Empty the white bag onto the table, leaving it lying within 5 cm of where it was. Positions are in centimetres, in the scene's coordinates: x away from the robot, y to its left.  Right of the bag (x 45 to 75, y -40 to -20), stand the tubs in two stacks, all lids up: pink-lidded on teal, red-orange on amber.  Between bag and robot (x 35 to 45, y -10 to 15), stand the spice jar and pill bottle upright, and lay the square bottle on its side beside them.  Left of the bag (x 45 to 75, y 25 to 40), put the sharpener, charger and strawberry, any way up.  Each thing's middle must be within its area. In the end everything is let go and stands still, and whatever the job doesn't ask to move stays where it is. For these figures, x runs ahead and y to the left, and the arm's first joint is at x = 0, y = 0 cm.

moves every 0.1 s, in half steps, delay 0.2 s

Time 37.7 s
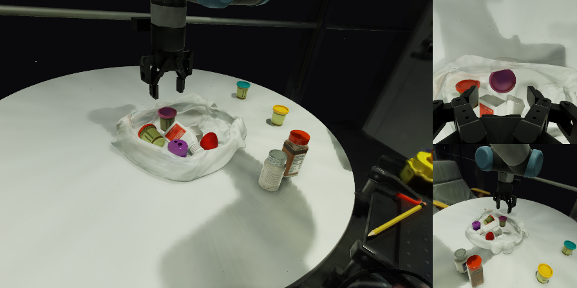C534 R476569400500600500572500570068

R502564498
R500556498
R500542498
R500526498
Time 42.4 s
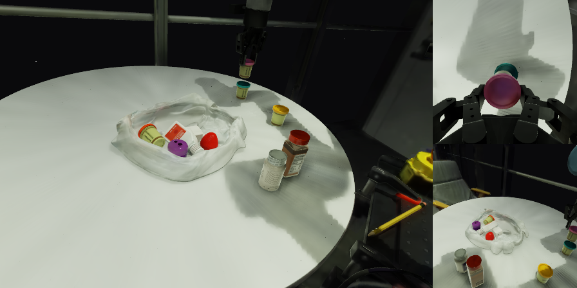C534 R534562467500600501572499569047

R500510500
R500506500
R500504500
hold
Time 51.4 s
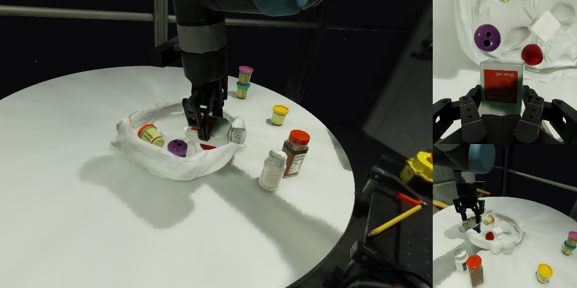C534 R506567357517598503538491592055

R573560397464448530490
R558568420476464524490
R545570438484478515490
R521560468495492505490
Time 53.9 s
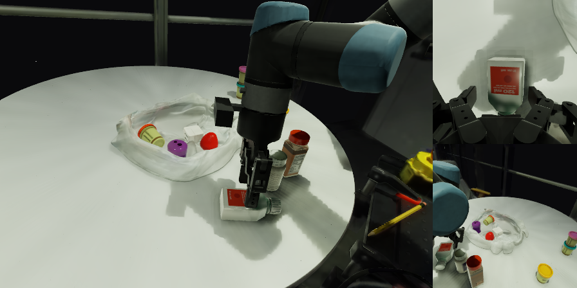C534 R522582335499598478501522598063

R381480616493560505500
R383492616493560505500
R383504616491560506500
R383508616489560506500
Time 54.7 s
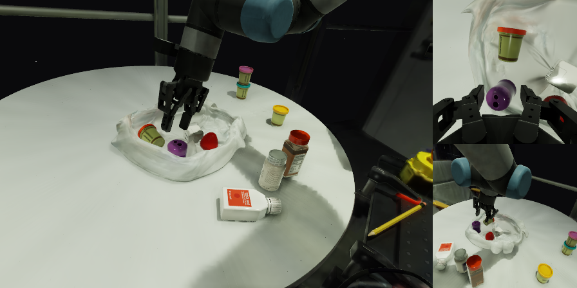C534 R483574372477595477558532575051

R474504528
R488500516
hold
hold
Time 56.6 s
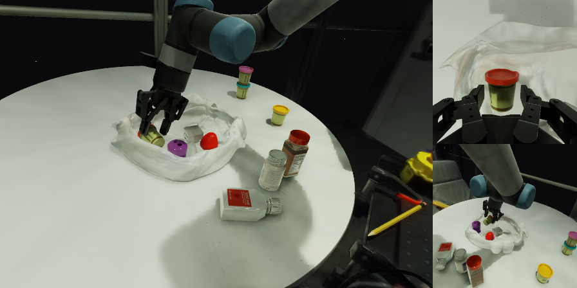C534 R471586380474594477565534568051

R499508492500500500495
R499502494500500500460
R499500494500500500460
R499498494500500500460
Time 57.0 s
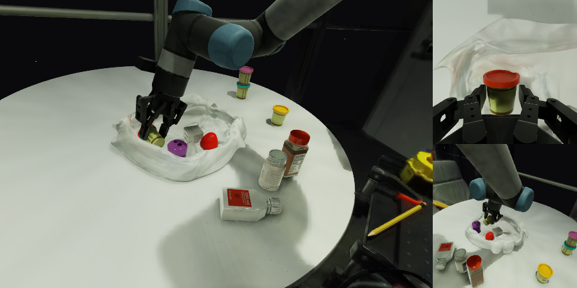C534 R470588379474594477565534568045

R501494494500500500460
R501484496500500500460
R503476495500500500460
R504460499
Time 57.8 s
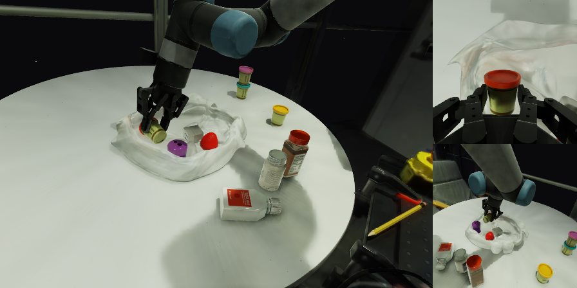C534 R471582379474594477565534567041

R500494500
R500496500
R500496498
hold
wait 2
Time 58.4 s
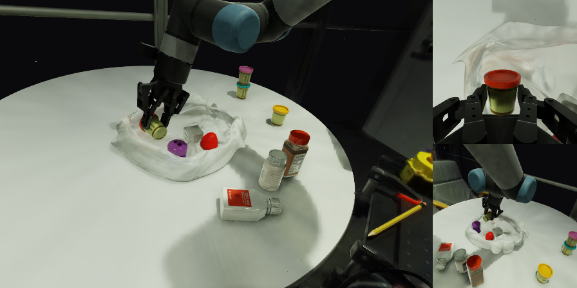C534 R471580379474594477565534567041

hold
R511486506500502498490
R522472513499504494490
R553462528493524479490
R573466539488540465490
R582472544486562452490
R575478541487568445490
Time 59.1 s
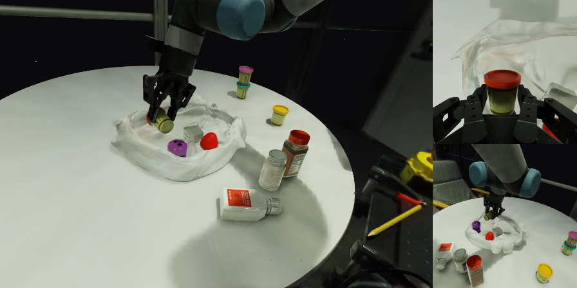C534 R477576382479595477573531561041

R569482538490574439490
R565486538494572436490
R565492536498570436490
R566494534502570435490
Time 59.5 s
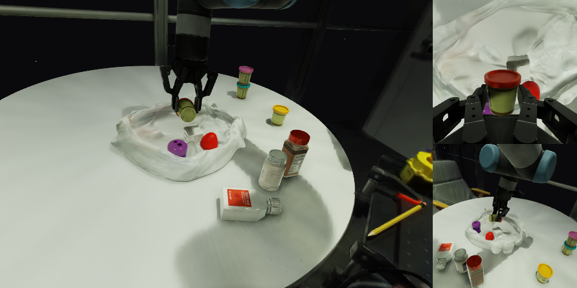C534 R490571388502596473597504524041

R569496536508568434490
R569496536511566431490
R569498538515562429490
R569498538519560428490
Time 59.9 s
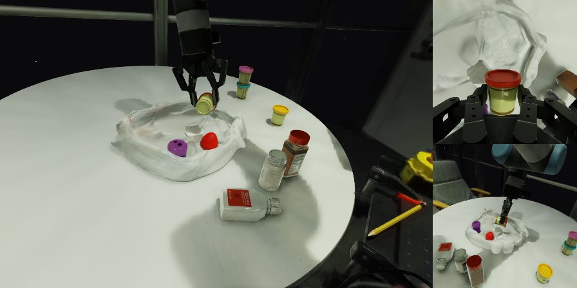C534 R502569394528591469592465481041

R571498537525556427490
R573496537527552427490
R575496539533546426490
R575496541537542425490
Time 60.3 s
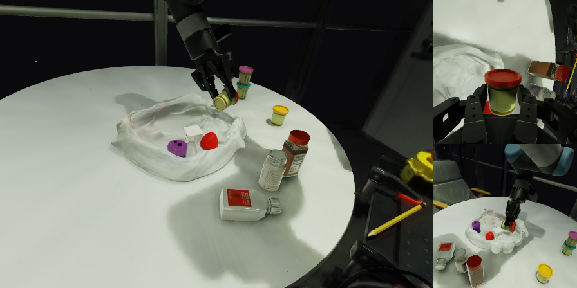C534 R514567401553577464556436446041

R575498541541534427490
R575496541543532426490
R578498542547524428490
R580498544551518429490
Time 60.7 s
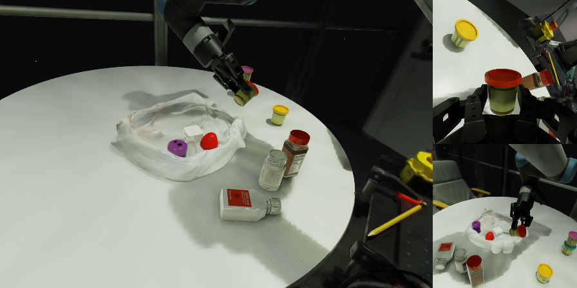C534 R527564407575555464509437423041

R584500545554510431490
R587498547556504432490
R593506552550498443490
R600510555543494455490
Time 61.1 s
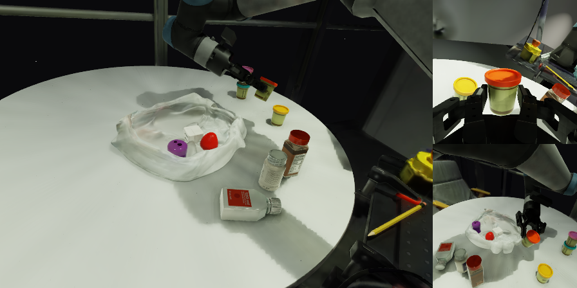C534 R542563415590530469478469407041

R580524544526496474490
R557532529514498486490
R527528514
R513518506
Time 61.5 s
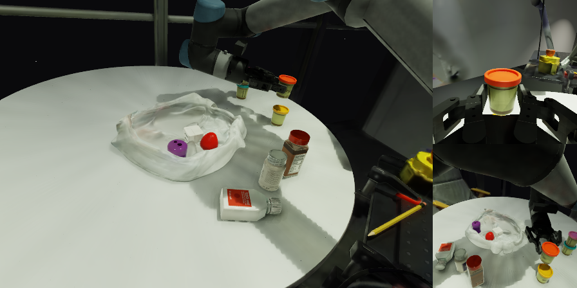C534 R557564423596513476476498403041

R502510500
R502510500
R502508500
R502508500
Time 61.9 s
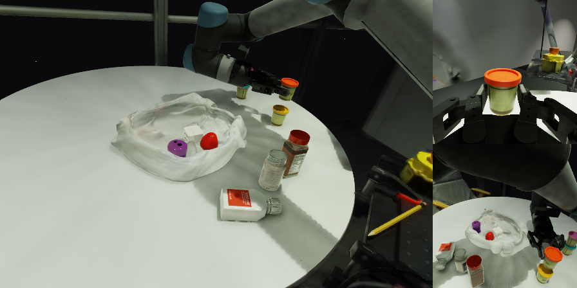C534 R559565425596513476476500403041

R502506500
hold
hold
hold
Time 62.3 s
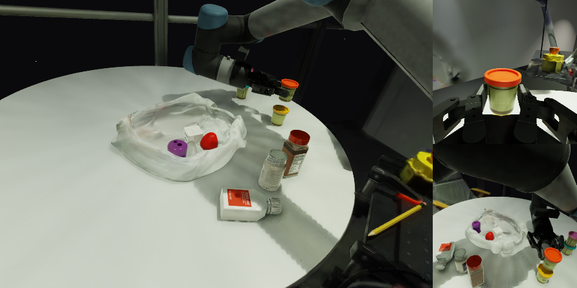C534 R559566425596512476476499403041

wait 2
R498510500498500498490
R496522501
R496528501
R496524499
R496518499
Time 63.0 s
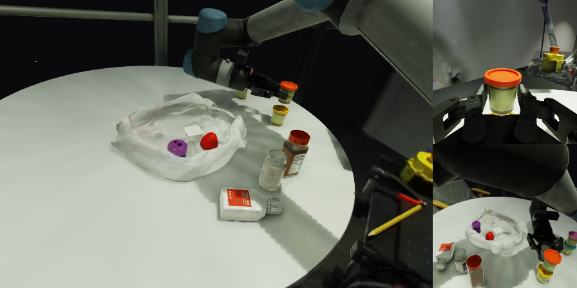C534 R559569425596511476476498403041

R496516499
R498510498
R498504498
R498500498500500500527
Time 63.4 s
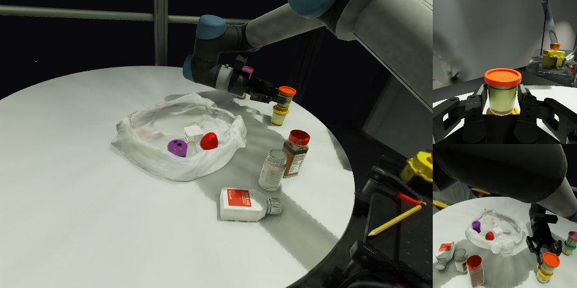C534 R559572425596511476476498403041

R496498499500500500527
R496498499500500500527
R498498500500500500520
R498500500500500500507
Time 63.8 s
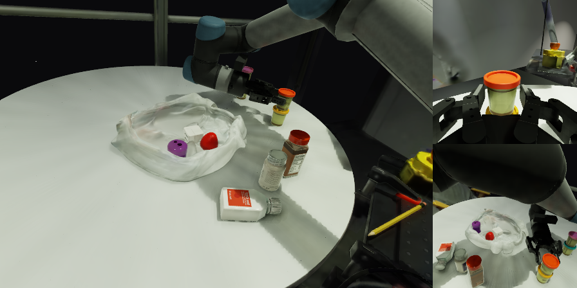C534 R559573425596511476476498403055

hold
hold
hold
hold
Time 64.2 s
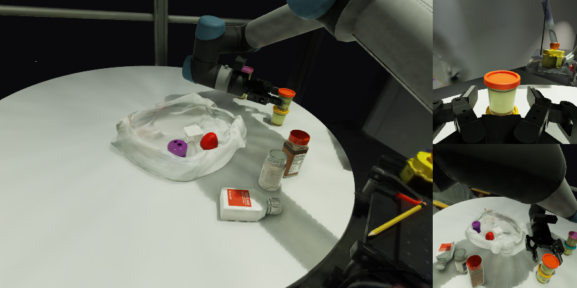C534 R559572425596511476476498403068

R500480500500500500506
R500462500500500500506
R498418498498500502505
R495390497
R469378471491500518490
R441388449483500531490
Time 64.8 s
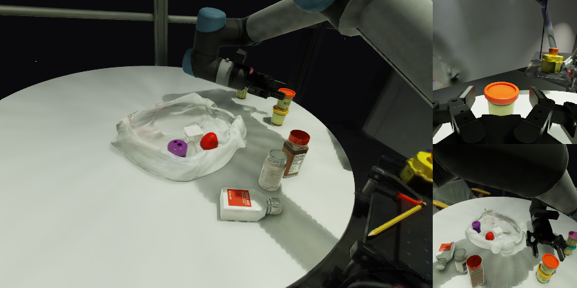C534 R559565425596511476476497403074

R415424423472496553491
R406456418466492564500
R403492414463482573500
R404500418463476573500
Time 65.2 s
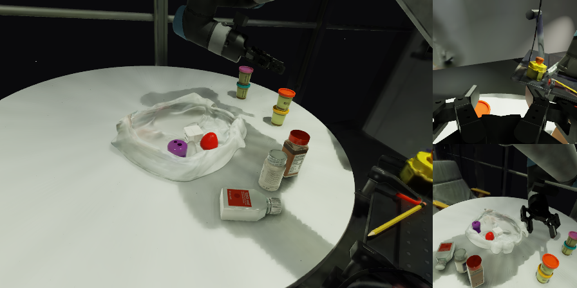C534 R548548415592528474479481404064

R408510422467466572500
R411514423469460572500
R413518425473452571500
R413518427475446569500
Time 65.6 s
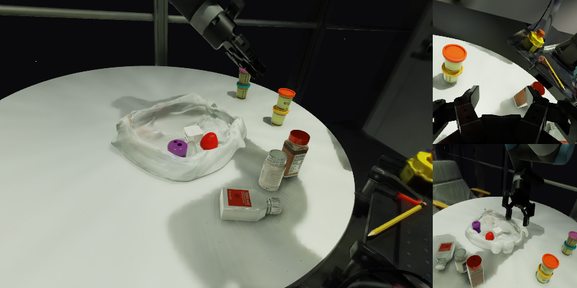C534 R531550401576561477509456411064

R416518429478440566500
R418518430482436566500
R420516432486432563500
R420516434490430562500
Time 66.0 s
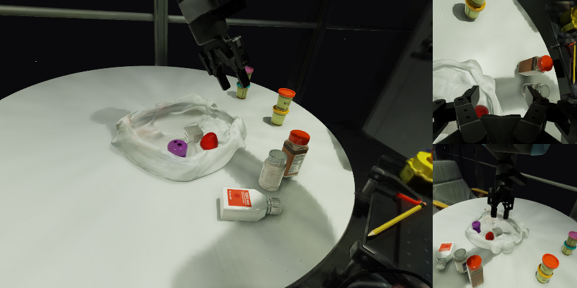C534 R515555387550586487556457429064

R418518432495428558500
R416520429499426557500
R413524425503440544500
R413530423503454534500
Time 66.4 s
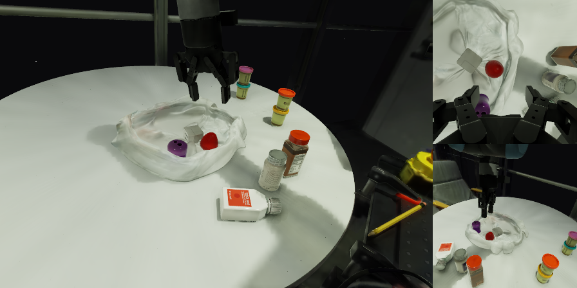C534 R501559375518598496592482464064

R441536447503478516500
R471544470501488506500
R495530493
R499514496
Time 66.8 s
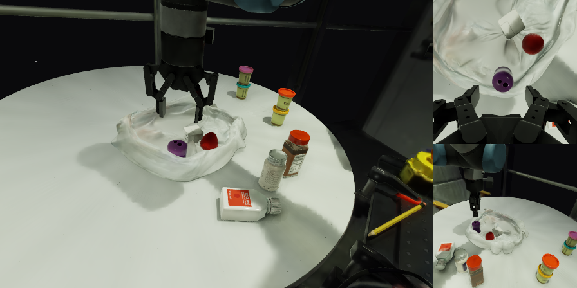C534 R487565364500600500599500489064

hold
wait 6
R500512500
R502528500
R502550500
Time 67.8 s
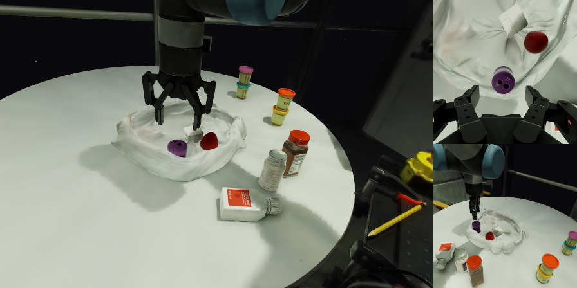C534 R487569363500600500599500490064

R502564500
R502558500
R502544500
R502530500
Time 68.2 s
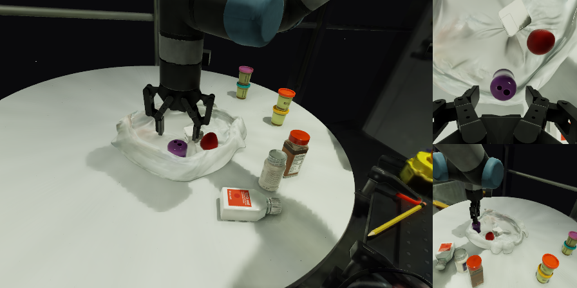C534 R487576363500600501599500490064

R502526500
R502518500498500500486
R502510500498500500486
R502504502498500500460
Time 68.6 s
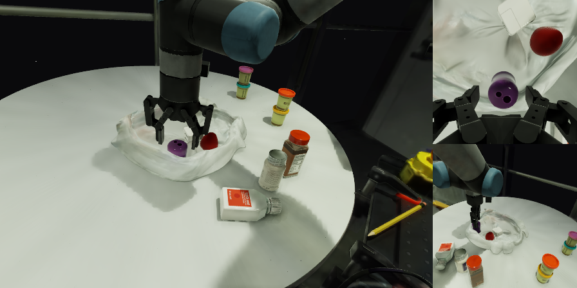C534 R487581363500600501599500490063

R502504502500502498460
R503500504500502498460
R503498504500502498460
R501490508500500500460
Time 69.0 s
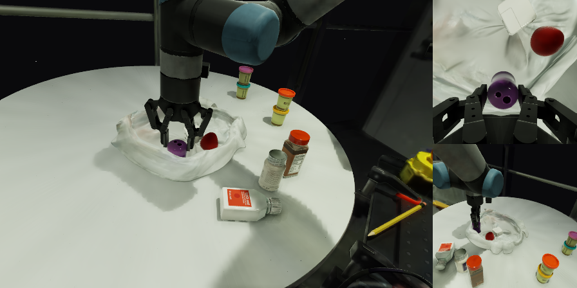C534 R487581363499600500599501490042

R500482514500500500460
R502466524
R503456530
R502464524
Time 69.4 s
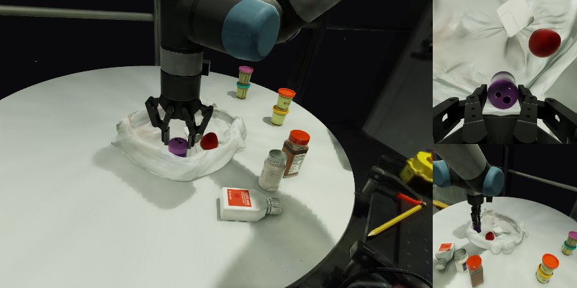C534 R488580364500600500599500490042

R500482514
R499494504
R499496504
R499496504
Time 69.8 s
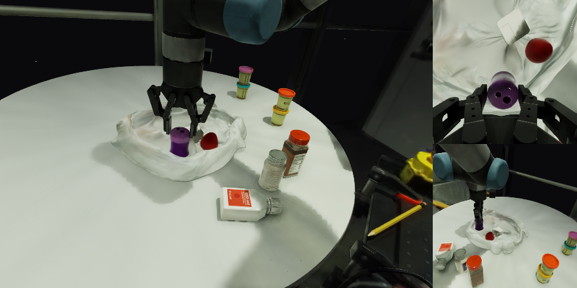C534 R488575367500600500599500490042

R499496504
R498496502
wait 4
R500482502
R500464500
R497426496
R495402493
R460430452
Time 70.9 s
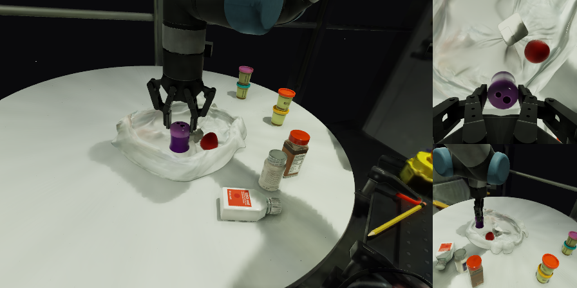C534 R488571368500600500599500489042

R429476412
R406526381
R408540383
R409556387
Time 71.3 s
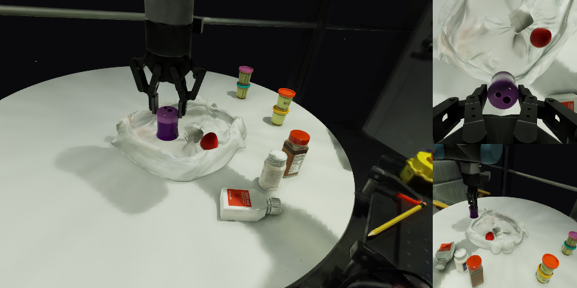C534 R480560359500600500599500489042

R411562389
R426568407
R441570422
R469562456
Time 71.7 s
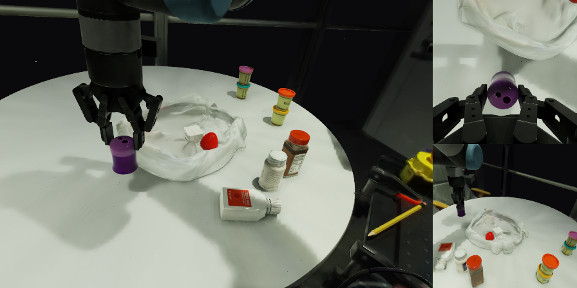C534 R464568339500600500599501489042

R486554478
R499542494
R501536494
R503526493
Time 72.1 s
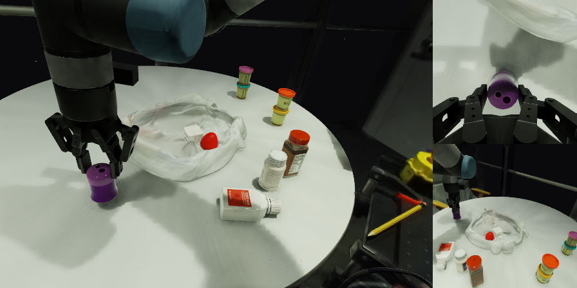C534 R458577332499600500599501489042

R505518493
R503514493
R503514493
R503512493500500500519
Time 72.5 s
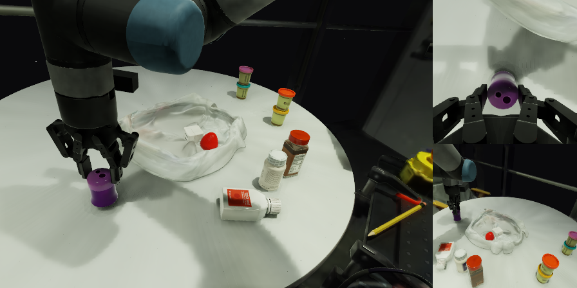C534 R458579332499600500599501489042

R503512493500500500519
R503508495500500500519
R502504498500498498513
hold
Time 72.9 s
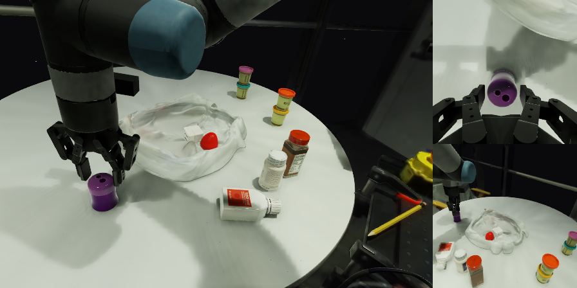C534 R458581332499600500599501489055

hold
hold
hold
R500480502
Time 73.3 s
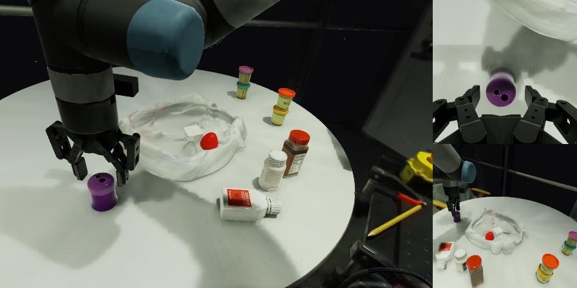C534 R458581332500600500599500490062

R503458504
R522438539500494500500
R545430576500486502500
R568442619500472502500
R578456631500464502500
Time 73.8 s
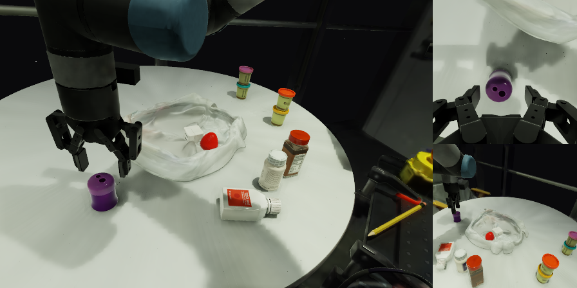C534 R461575335500600500600500492062

R586476642500458500500
R586482642500458502500
R586490642500458502500
R586496642500458502500
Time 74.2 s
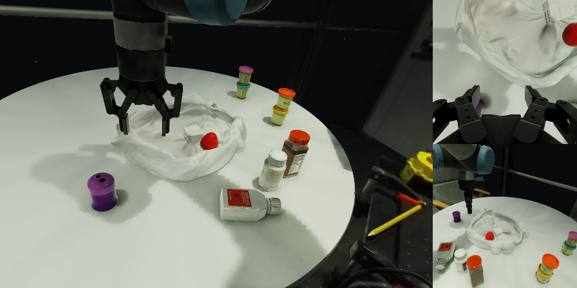C534 R474569357500600500599500514062

R580510631500464500500
R575522624500470502500
R550536583500482502500
R533544551500490500500
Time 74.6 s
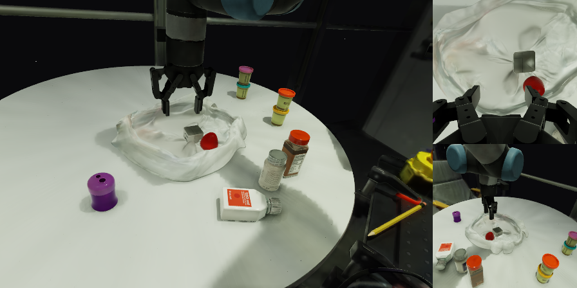C534 R489570381500600500592500538062

R511530518
R508514511
R503500504
R503500504
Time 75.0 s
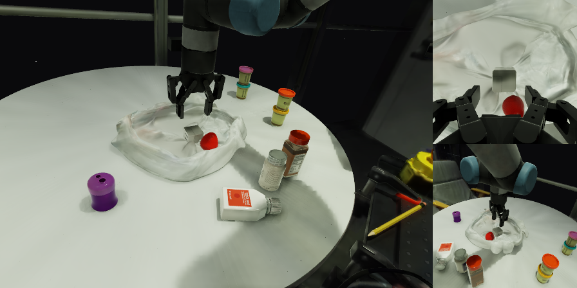C534 R494576390500600500590500544062

R503500504
R503500504
hold
hold
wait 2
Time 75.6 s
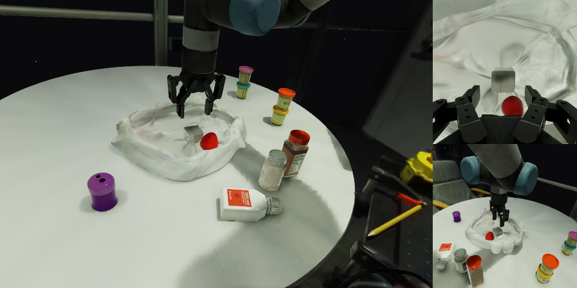C534 R494576390500600500590500544062

R500514500
R500530500
R500552500498500500500
R500562500
R500554500
R500540500
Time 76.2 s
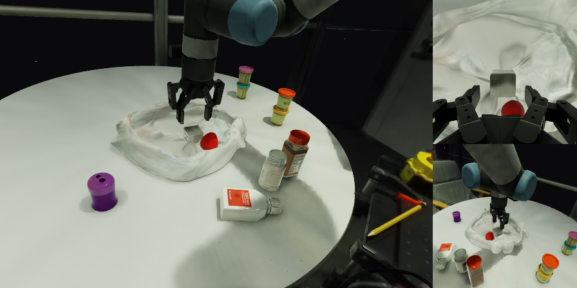C534 R494582390500600499590501544062

R502526498
R502522498
R502512498498500500488
R500506500498500500488
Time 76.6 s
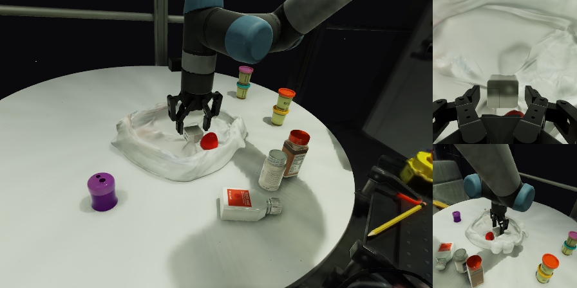C534 R494588390500600499590501544062

R500500500500500500460
R500498500500500500460
R500496500500500500460
R498492498500500500460
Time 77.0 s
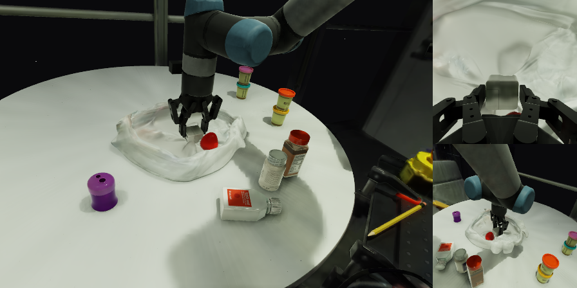C534 R494590390499600498590501544044

R498482500500500500460
R498472500500500500460
R498454500
R496442501
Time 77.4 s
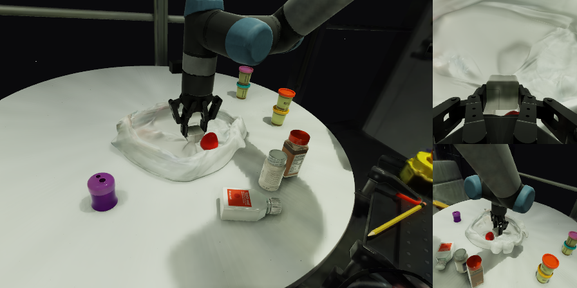C534 R495589390500600498590501544040

R496454503
R496474503
R496490501
R496490501
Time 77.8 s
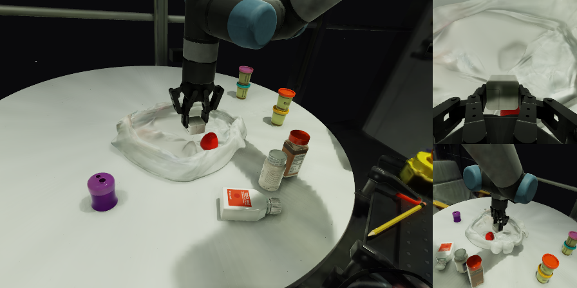C534 R495582390500600498590501544040

R496490501
R496490501
R496494501
R498496500
hold
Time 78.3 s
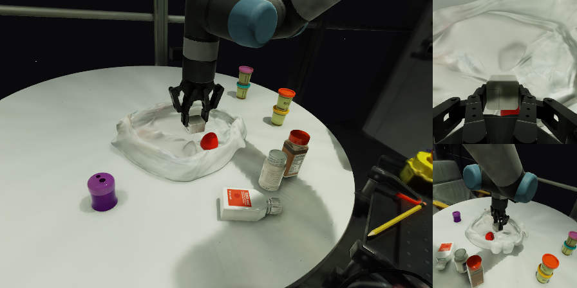C534 R495581390500600498590501544040

hold
hold
hold
R495482495
